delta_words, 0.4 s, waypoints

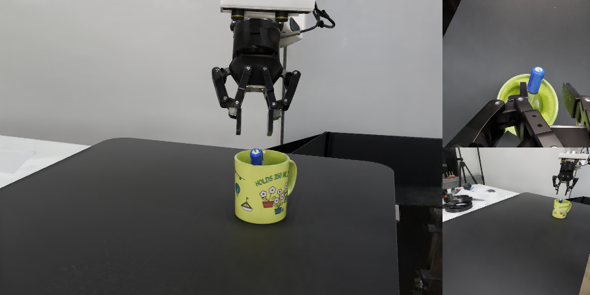R 50 169 668, -4 83 -55, -100 -4 2, 44. Camera 316, 0 29 96, 100 0 0

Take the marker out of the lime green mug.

R right 14 down 3 near 2 tipnear 8 ccw 4 tipright 3 open 1
